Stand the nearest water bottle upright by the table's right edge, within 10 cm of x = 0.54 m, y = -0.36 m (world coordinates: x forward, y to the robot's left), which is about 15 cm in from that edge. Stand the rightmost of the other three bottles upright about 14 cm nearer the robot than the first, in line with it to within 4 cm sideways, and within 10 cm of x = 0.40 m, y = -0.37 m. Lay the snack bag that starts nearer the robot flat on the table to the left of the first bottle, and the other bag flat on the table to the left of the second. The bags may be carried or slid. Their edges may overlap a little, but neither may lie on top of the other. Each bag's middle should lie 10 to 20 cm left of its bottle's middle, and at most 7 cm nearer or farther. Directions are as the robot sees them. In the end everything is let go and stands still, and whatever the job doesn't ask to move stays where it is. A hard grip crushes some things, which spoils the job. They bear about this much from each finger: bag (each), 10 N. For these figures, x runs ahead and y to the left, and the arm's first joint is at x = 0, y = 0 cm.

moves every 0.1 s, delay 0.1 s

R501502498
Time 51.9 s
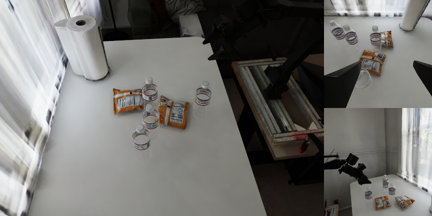C551 R538639428422562492489499599086

R505509492500497502500
R510518484499494503500
R515525478498493505500
R518531475498492505500
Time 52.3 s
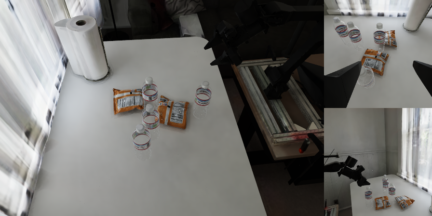C551 R541644424421560488484499599086

R520533477498491505500
R520531481498492505500
R517526485499494505500
R511516490499496503500
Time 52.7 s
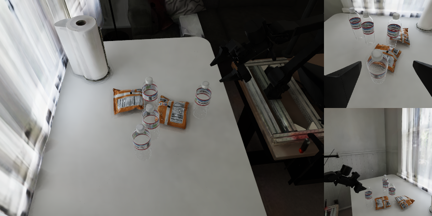C551 R550658414419554476471500596086

R505506496
R501501500
hold
hold
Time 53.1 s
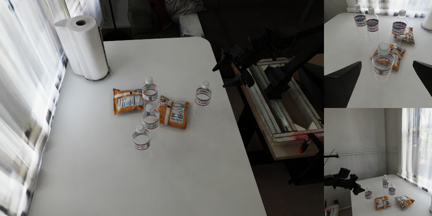C551 R551660414419553475470500595086

hold
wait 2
R495502498500500500469
R490503496500500500469
R487505495500500500483
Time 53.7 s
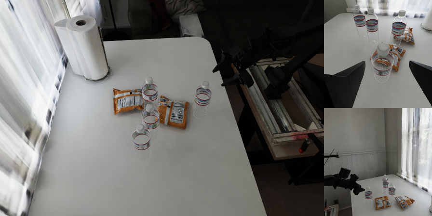C551 R550660413419552475470500595062

R487505495
R487505495
R487505495
R486504495
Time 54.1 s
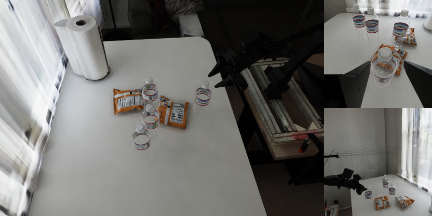C551 R544662411419552474470500595055

R486505494
R491504496
R492503496
R490504497
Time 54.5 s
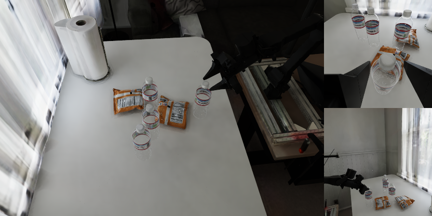C551 R540664409419553474470500595055

R492503497
R497501499500500500460
R500500500500500500460
R500501501500500500467
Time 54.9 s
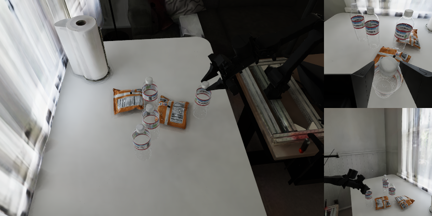C551 R538665408419552474470500595025

R500500500500500500484
R500501501500500500486
R500500500500500500486
R500500500500500500486
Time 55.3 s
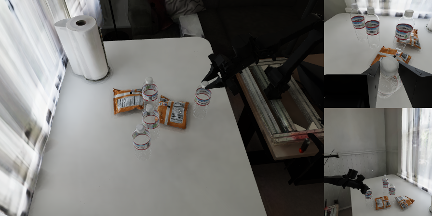C551 R538665408419552474470500595024

R500476500
R500451500
R499459500
R499481499
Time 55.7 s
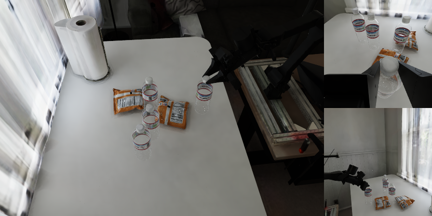C551 R537653408419553475470500595024

hold
hold
R500496500
R500497500
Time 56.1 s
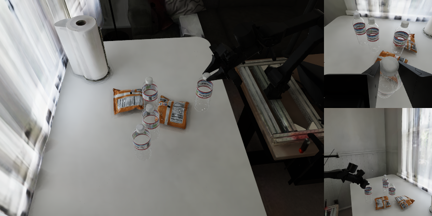C551 R537654409420554475470500595024

R500498499
R500498499
hold
R497499502
R488495508500503500490
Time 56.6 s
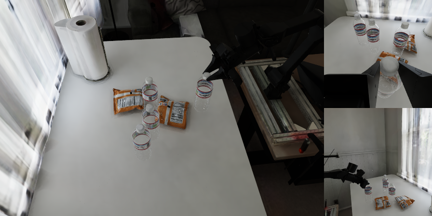C551 R537653409419553475470500595024

R476491516500507500490
R464489524500510500490
R454487534500512500490
R446487545500514500490
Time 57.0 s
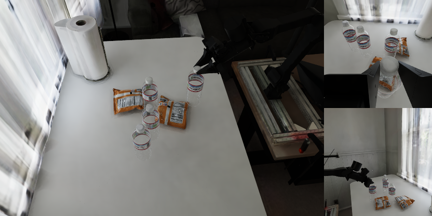C551 R524649418417553485482500598024

R442490556500516500490
R441494567500517500490
R442499578500518500490
R447504588500518500490
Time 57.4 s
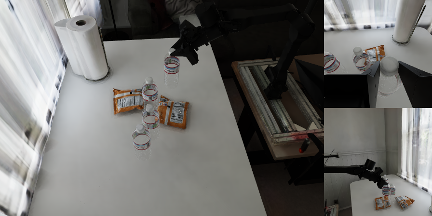C551 R503647440416554502502500600024

R454509594500518500490
R463513596500518500490
R473517596500517500490
R483518590500515500490
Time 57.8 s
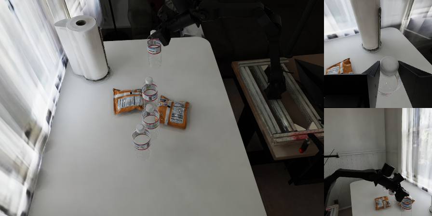C551 R485654483420554525530500595024

R491518581500513500490
R497516567500511501490
R500513549500508501490
R500508528500504500490
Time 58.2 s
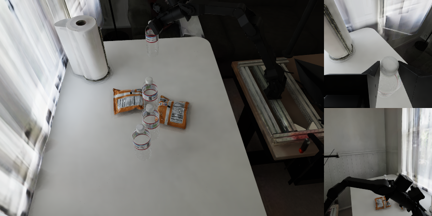C551 R483662511425554538545500589024

R500502511
hold
hold
hold
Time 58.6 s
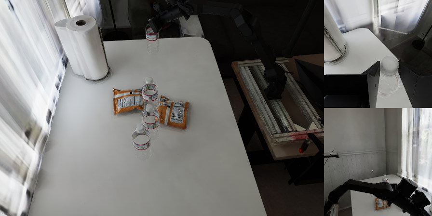C551 R483662514426555538546501589024

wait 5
R500504499
R500509499
R501510500
R500510501
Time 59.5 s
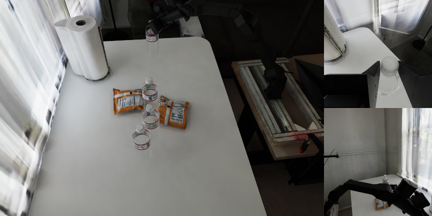C551 R483665513425554538546501589024

R500505500500500500527
R500504500500500500527
R500504499500500499521
R500506500
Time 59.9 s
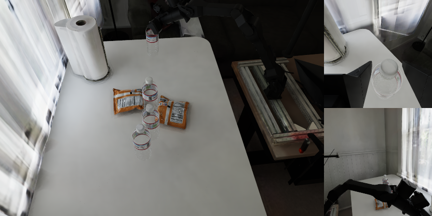C551 R483664514424552539546500589050

R501505500
R500505500
R509496496500500499510
R516484492500500500510
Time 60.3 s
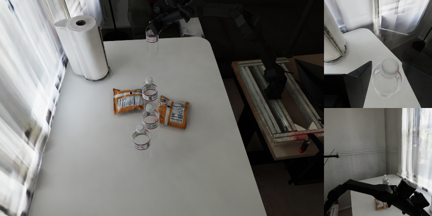C551 R484664513425554539546500589055

R527470486
R534460482
R523474488
R508492496
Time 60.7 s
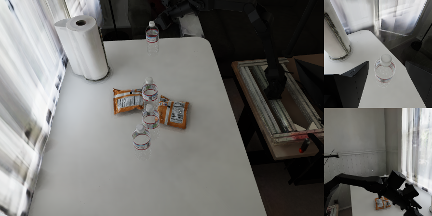C551 R494650507424552539546500589061

R500503501
hold
hold
hold
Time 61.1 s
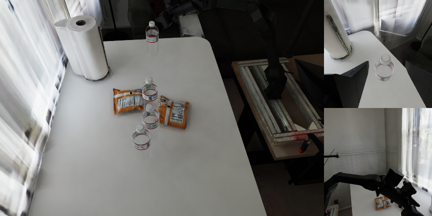C551 R494651507424553539546500589061

hold
R497501490500498500500
R489502462500493500500
R481503424500486500500
R480504393500479500500
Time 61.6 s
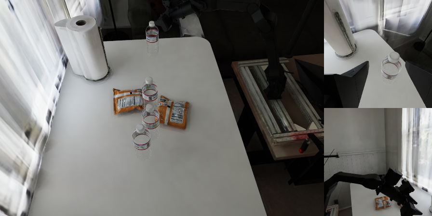C551 R490652493422553532537500593061

R488507374500475500500
R501508366500474500500
R512509370500474500500
R521509388500477500500
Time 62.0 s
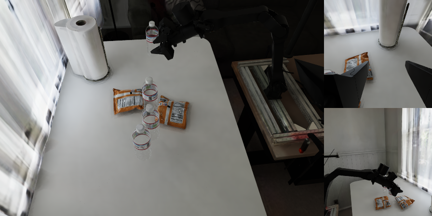C551 R488655447416553506507500600061

R523508415500482500500
R518504449499489500500
R508500480500495500500
R502500497
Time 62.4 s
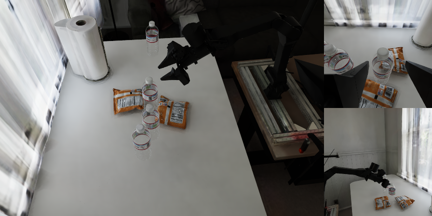C551 R495657417416553487485500599061

hold
hold
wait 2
R495503499500500500495
R490506497499500501495
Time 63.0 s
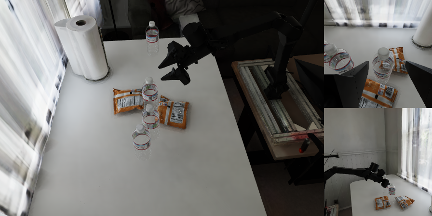C551 R495657417416553487484500599056

R487508497
R487508498
R487507497
R487508497
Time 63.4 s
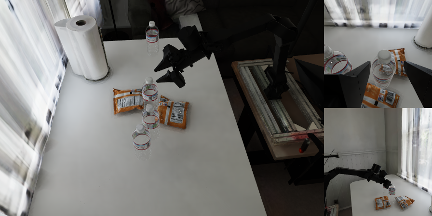C551 R490660416416553487484500599055

R487507498
R488508497
R491504499
R492504498
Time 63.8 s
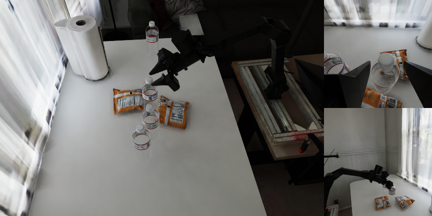C551 R486663415416553486484500599055

R491504498
R494504499500500499460
R498502500500500499460
R500499500500501500467
